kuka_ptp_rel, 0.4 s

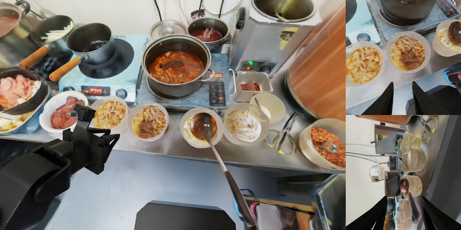R joints 28 28 35 -141 -102 -28 -50, 231 -161 181, 96 -7 -27, -28 -10 -96, 49. L joints 17 -51 -35 123 47 26 -57, 406 231 188, 66 -25 -71, -35 -94 0, 27. Camera 303 49 552, 43 7 -90, 9 -100 -4

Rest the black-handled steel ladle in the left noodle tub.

END
